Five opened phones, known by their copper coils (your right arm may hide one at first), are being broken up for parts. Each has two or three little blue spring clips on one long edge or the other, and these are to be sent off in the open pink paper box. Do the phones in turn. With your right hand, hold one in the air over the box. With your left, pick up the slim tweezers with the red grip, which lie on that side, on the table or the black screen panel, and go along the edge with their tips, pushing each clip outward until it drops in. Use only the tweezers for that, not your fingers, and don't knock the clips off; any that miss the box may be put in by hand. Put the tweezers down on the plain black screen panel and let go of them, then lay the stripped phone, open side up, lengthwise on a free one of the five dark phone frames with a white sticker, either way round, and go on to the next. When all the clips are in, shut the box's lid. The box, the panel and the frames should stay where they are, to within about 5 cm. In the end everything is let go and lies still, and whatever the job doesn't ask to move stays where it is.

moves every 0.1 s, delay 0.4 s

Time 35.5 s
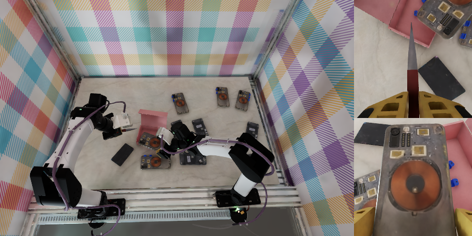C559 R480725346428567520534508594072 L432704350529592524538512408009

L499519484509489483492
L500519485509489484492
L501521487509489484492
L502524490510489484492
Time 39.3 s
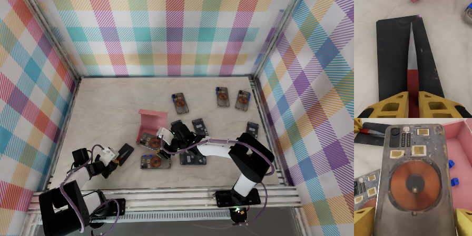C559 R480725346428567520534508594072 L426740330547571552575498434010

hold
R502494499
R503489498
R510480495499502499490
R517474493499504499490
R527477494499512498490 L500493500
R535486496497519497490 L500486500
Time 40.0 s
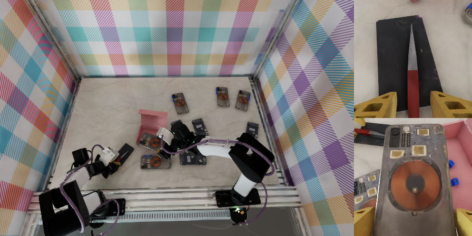C559 R481724346428566520534508594072 L426740330547571552575498434031

R541499499496526495490 L498479497499499500500
R542507502495529495490 L496475495
R542509505495531495490 L494475490497498499500
R542507508496532496490 L495477486496499498500
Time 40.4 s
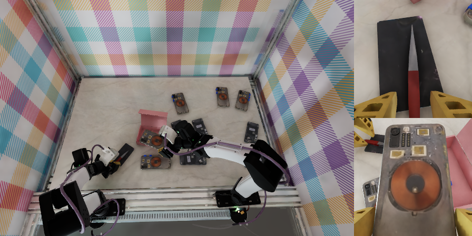C559 R486713343427563526539507592072 L426739331547571553575500434031

R541505510497533496490 L499486486495501498500
R541504510498533496490 L503494488495502498500
R541505509498534496490 L505499491495503498500
R542506509498534496490 L504499495497502498500
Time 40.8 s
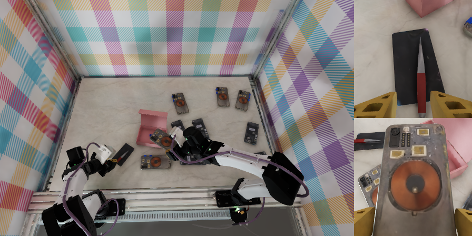C559 R497713341436566539559510580072 L422730331543570557578503437031

R544507509498535495490 L502498497
R545507509499535495490 L501497499
R546507508499535495490 L500497500
R547507507500535494490 L500498500
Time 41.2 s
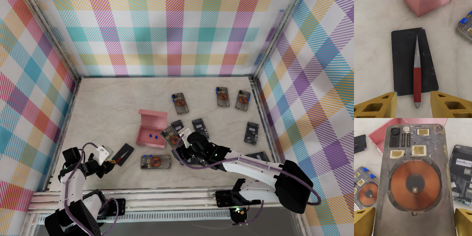C559 R506713342448568552578511562072 L423729328545571554577500436031

R548507507500535494490
R549506507500535493490
R550505506501536493490
R550503505501536493490
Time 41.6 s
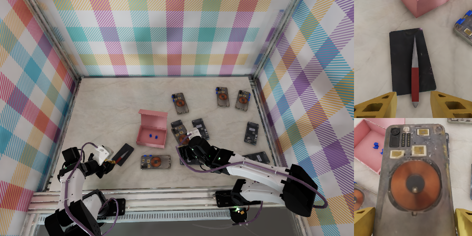C559 R514713342464570562591513539072 L423728328546571554576500436031

R549500505502535493490
R548497506503535493490
R548495506503535492490
R549495506503535491490
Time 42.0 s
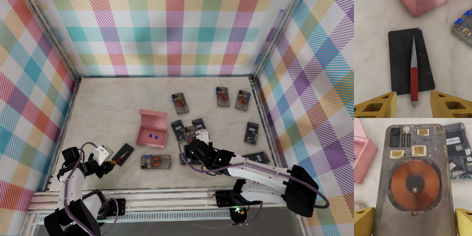C559 R523716342481572566598512515072 L423728328546571553576499435031

R551497504502535490490
R554498503502535489490
R556497502502535487490
R557497501502534487490
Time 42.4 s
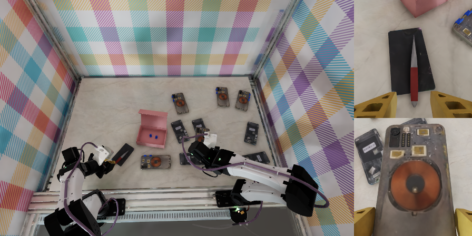C559 R533717342500575567598513485072 L423728328546571553576499435031

R557496499502533486490
R559496497502533485490
R560496496501532484490
R561497494500531484490
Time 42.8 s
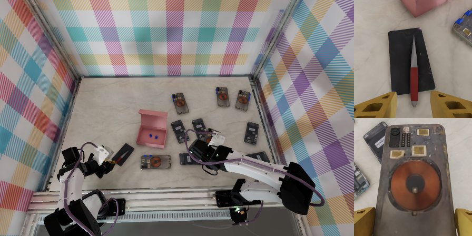C559 R542719342518577561589513457072 L423728328546571553576499436031

R562497493499530483490
R563497491498529483490
R566500488496528482490
R568501485495527482490
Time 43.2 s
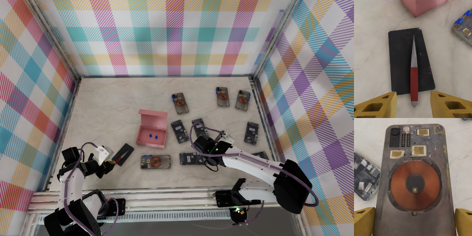C559 R553721342535578551572513432072 L423728328546571553576499436031

R556501483493519482490
R556505480492516482490
R557507480491515482490
R561509480491517483490
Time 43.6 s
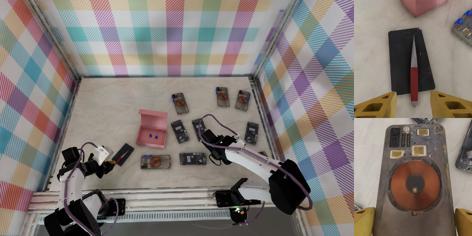C559 R566722343547579540548515414072 L423728328546571553576499436031

R555511481491513484490
R546511484492508484490
R539511486491504485490
R535508487491503485490
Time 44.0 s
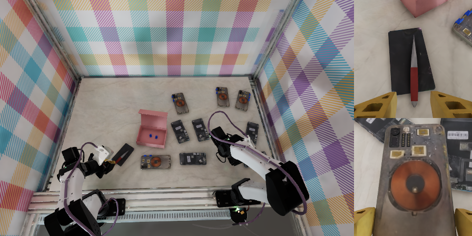C559 R579726340555579527530511405072 L423728328546571553576499436031

R529508488491502486490
R524508487490501486490
R522508486490500486490
R521507485490501486490
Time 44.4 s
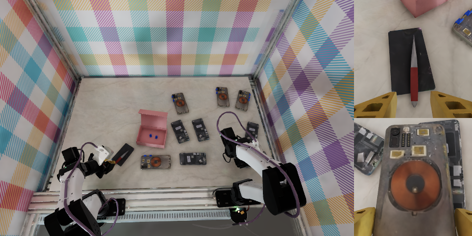C559 R587731339558578523523511403072 L423728328546571553576499436031

R521504485490501486490
R520504484490502486490
R520505483490502487490
R519506482489502487490
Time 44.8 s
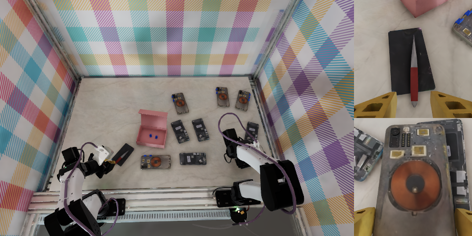C559 R589735339559578523523511403072 L423728328546571553576499436031

R517505481489502488490
R516504480488502489490
R515504480489502490490
R515504480489502490490
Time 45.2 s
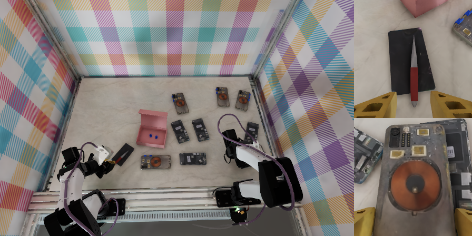C559 R590736340561576524523512403072 L423728328546571553576499436031

R515504480489502490490
R515504480488502491490
R513503481489502492490
R510501483491501494490
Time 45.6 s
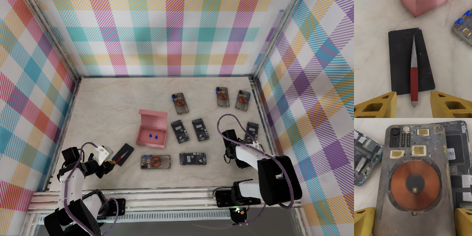C559 R590736340561575524523512403072 L423728328546571553576499436031

R507501485493501495490
R505501487493501497490
R504500490495500498490
R502500494496500499490
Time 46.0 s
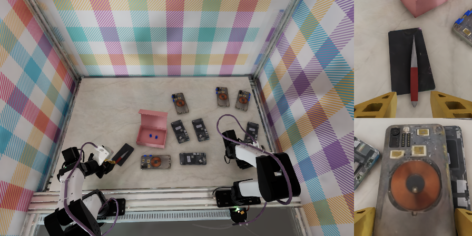C559 R593737339565573521523507403072 L423728328546571553576499436031

R500500497
hold
R499499502
R498499504
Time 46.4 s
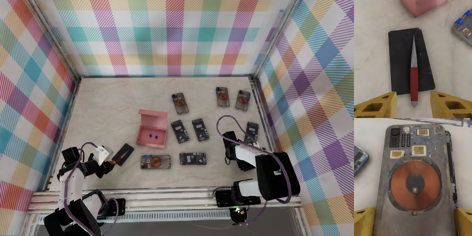C559 R594737336568572516522501402072 L423728328546571553576499436031

R498499504
R498499504
R498499504
R498499504
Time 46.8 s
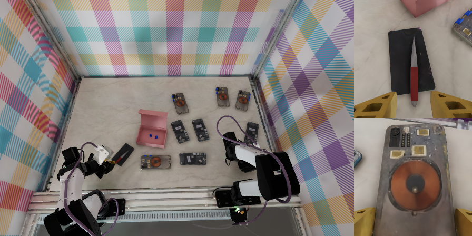C559 R594737335568572515522499402072 L423728328546571553576499436031

R498499504
R498499504
R499499504
R499499504
R498499504
R498499504502500501521
R499499503502500501521
R499499503502500501517
R499500502
R499500502
R499500502
R499494502
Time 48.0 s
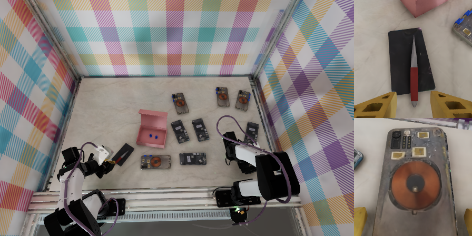C559 R594737335568572515522499402092 L423728328546571553576499436031

R499489502
R500477501
R501469497
R504457501496496499500
R506449505493494498500
R507461516492491498500
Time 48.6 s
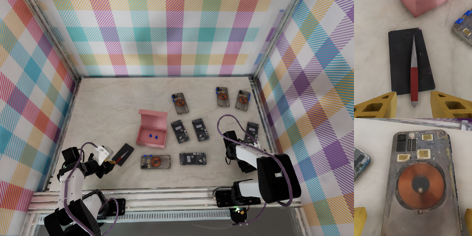C559 R594734337567572519522505403092 L423728328546571553576499436031

R506477524490489498500
R505492529489487498500
R503501522491490499500
R501501530495488499500
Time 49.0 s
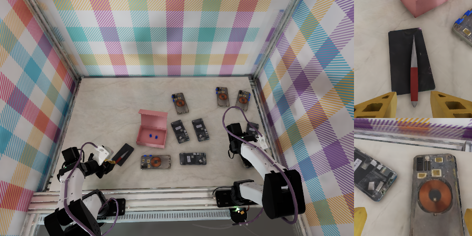C559 R594719342566571524525510404092 L423728328546571553576499436031

R501501539498487499500
R501500550499485500500
R500500541501488500500
R500499543502486500500
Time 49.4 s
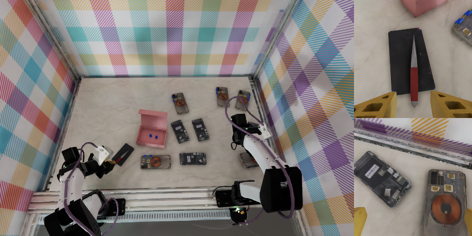C559 R596715349565572525534501406092 L423728328546571553576499436031

R500501545501485500500
R501501552501483500500
R500502557502481500500
R499502558503480500500
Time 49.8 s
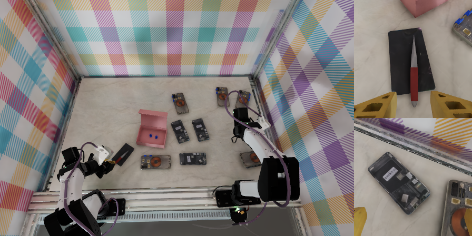C559 R596715359562572530545499411092 L423728328546571553576499436031

R499502555503480500500
R499503556503480501500
R499504557504479501500
R499504555504480501500
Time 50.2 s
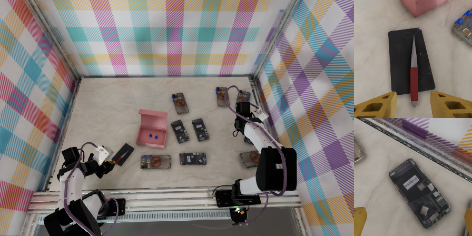C559 R597715373556573539560497420092 L423728328546571553576499436031

R498506555504480500500
R498507556504479500500
R498508556505480501500
R499511554505480501500
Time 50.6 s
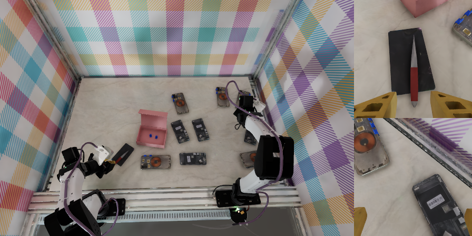C559 R597717387547574548573498431092 L423728328546571553576499436031

R499512551505482501500
R499512547505483500500
R498510541505485500500
R498507533505488501500
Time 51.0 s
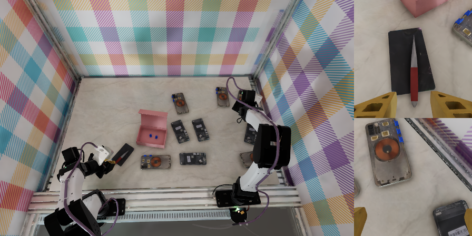C559 R597720400538575555584498445092 L423728328546571553576499436031

R499507528505490501500
R500508525505492501500
R501510523504493501500
R501510521504494501500
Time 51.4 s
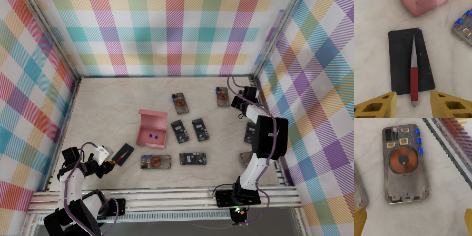C559 R597724408531575559590498456092 L423728328546571553576499436031

R501508521505495501500
R501508520505495501500
R501508520505495501500
R501507519505496501500
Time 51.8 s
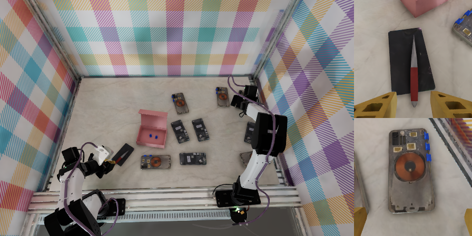C559 R598726413527575560592498462092 L423728328546571553576499436031

R501505516505497501500
R501504514505498501500
R501503513505498501500
R501503513505498501500
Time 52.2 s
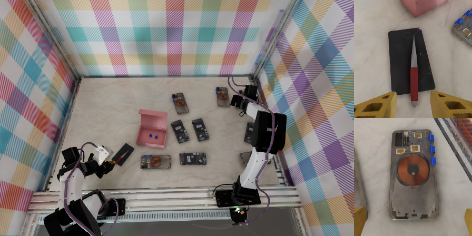C559 R598728415525575561593498464092 L423728328546571553576499436031

R501503513504498501500
R501503511504499501500
R500500508503499500500
R500498505
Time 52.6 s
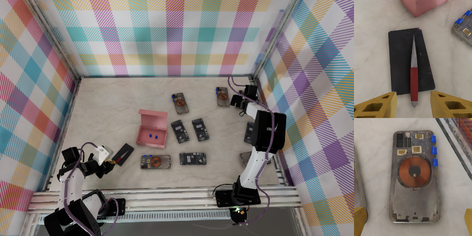C559 R598728416524575562594498465092 L423728328546571553576499436031

R500498503
hold
hold
hold
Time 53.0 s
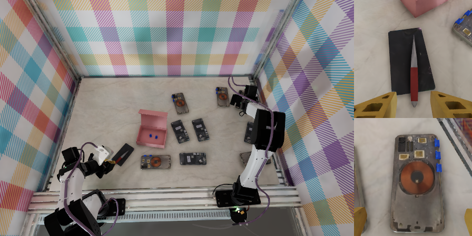C559 R598729418523573564594500466092 L423728328546571553576499436031

R500502499
hold
hold
hold
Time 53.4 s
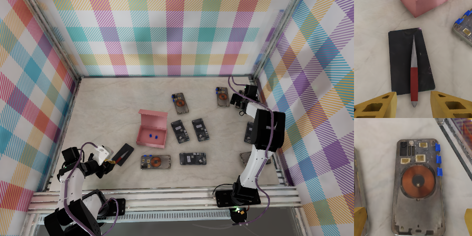C559 R598729419523572565594500466092 L423728328546571553576499436031

hold
R502508503
R505515507
R505515506
R505515505
R503511505
R503509507
R502509506
R502508505
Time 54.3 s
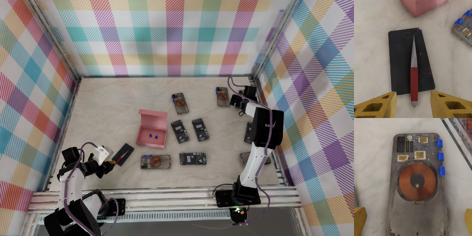C559 R599734420523574563594500466092 L423728328546571553576499436031

R501506504
R501506503
R501507502
R500507501
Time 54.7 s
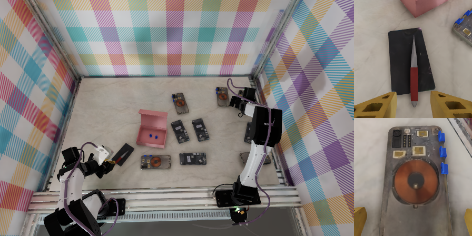C559 R600738421523574563594499466092 L423728328546571553576499436031

R500506500
R500504499
R500503499
R500503498
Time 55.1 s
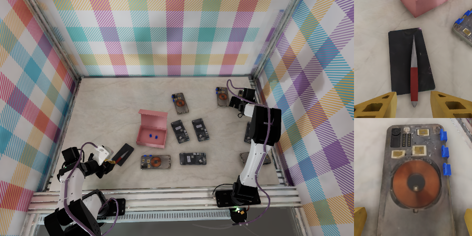C559 R600739422523573564594500466092 L423728328546571553576499436031

R500503498
R500504498
R500504497
R500504497
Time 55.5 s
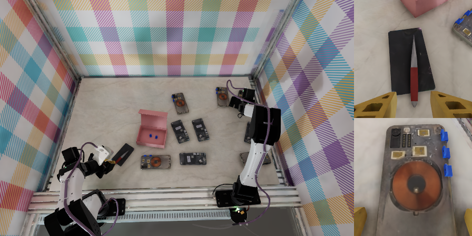C559 R600740422524572565594500466092 L423728328546571553576499436031

R499504497
R499504497
R499504496
R499503497
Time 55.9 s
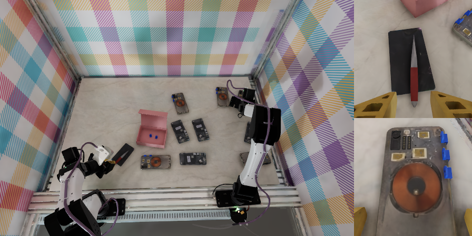C559 R600740423523572566594500466092 L423728328546571553576499436031

R500502499
R500501499
hold
R500501499500500500462
R499501499500500500462
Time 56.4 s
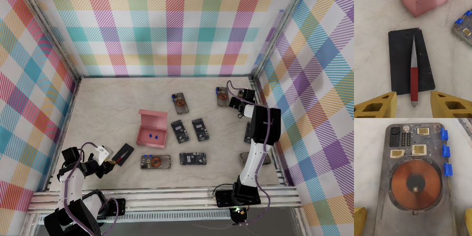C559 R600740422523572565594500466092 L423728328546571553576499436031

R500501499499500500480
R500501499499500500483
R500501499499500500483
R500501499499500500483
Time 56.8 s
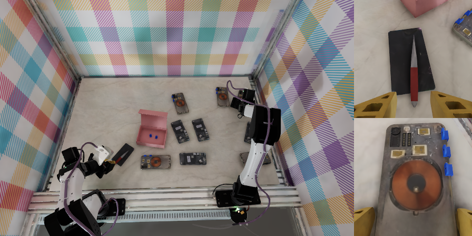C559 R600740422523572565594500466074 L423728328546571553576499436031

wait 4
R500495499502500500490
R500488499504500499490
R499473498508500498490
R499459498510500497490
R496446493508499497490
R493433494507497498490
R491420496508496498490
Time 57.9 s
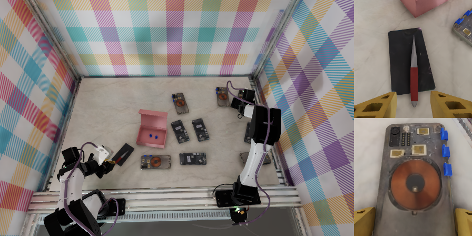C559 R600740422523571566594501467072 L423728328546571553576499436031

R493424504511496498490
R495435508512497498490
R491441501510495498490
R485440491508493499490
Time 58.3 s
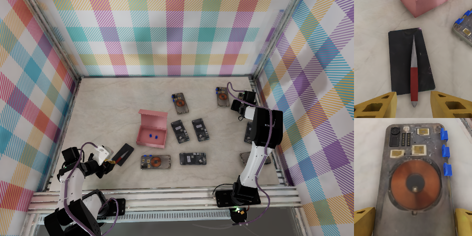C559 R599738416522574563594499467072 L423728328546571553576499436031

R480431484509492499490
R484431491511493499490
R481435490511492499490
R476444485510489500490
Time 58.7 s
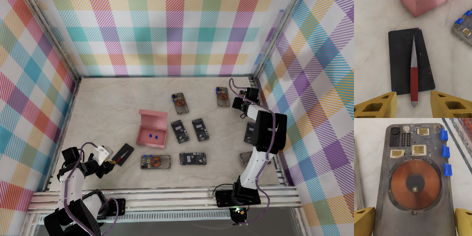C559 R597729412520576562596499470072 L423728328546571553576499436031

R470449476507487500490
R473453483508489500490
R471451485509488500490
R470453483510487500490
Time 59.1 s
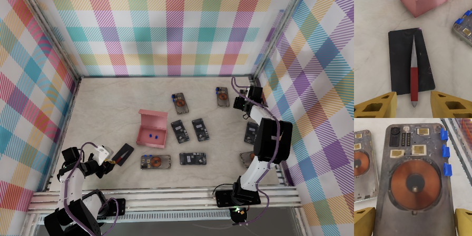C559 R594719405516576563597500476072 L423728328546571553576499436031

R466455476509485501490
R471457483509487501490
R469458484510486501490
R467460482511485501490
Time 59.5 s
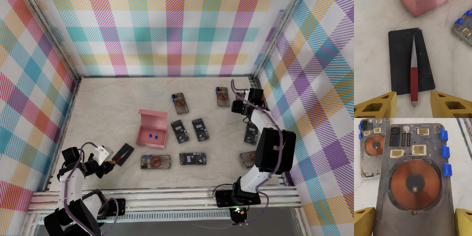C559 R587714396509578562599501485072 L423728328546571553576499436031

R462462475511483501490
R468463482511485501490
R467463484511484501490
R465465483511483502490
